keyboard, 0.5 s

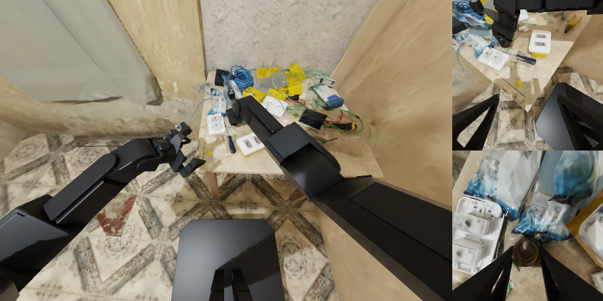R 46 532 485, -18 91 38, 91 0 42, 43. L -102 424 243, 60 67 44, 58 1 -81, 99. Base. Camera 552, 1 86 50, 100 -1 0

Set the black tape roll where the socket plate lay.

R> d4 r53 s7 k1 e2 l1 x12
